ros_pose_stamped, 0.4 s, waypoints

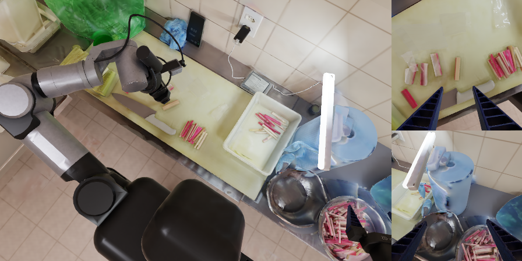R 343 -410 315, 75 32 -58, 41 -91 1, 103. L 360 302 170, 27 -10 -96, -42 -91 -2, 52. Camera 134 15 962, 21 14 -97, 55 -83 0
right_pose: {position: {x: 0.3435, y: -0.4100, z: 0.3147}, orientation: {x: -0.869, y: -0.188, z: -0.449, w: 0.089}}
right_gripper: {position: 0.1034}
left_pose: {position: {x: 0.3597, y: 0.3023, z: 0.1704}, orientation: {x: 0.966, y: -0.212, z: 0.143, w: 0.022}}
left_gripper: {position: 0.0522}

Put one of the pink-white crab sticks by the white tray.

left_pose: {position: {x: 0.3671, y: 0.2995, z: 0.1222}, orientation: {x: 0.971, y: -0.237, z: 0.038, w: 0.007}}
left_gripper: {position: 0.0375}
